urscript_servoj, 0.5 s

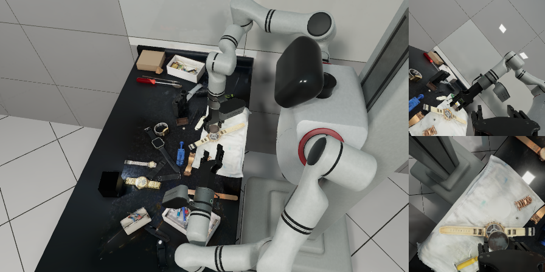R joints 69 83 -142 -94 -102 -80 127, 291 -117 66, 1 1 -100, 76 64 1, 48. L joints -17 -94 101 51 44 97 -116, 267 88 206, 0 -100 0, -64 0 77, 58. Camera 211 563 966, 10 -57 -82, -98 -17 0
servoj([1.1979, 1.4493, -2.4862, -1.6481, -1.7809, -1.3976, 2.2084]) # right
rq_move(61) # right
servoj([-0.3049, -1.6486, 1.7662, 0.8844, 0.7707, 1.6867, -2.0292]) # left
rq_move(19) # left

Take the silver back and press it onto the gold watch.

servoj([1.1930, 1.4713, -2.5009, -1.6346, -1.7973, -1.3851, 2.2138]) # right
rq_move(102) # right
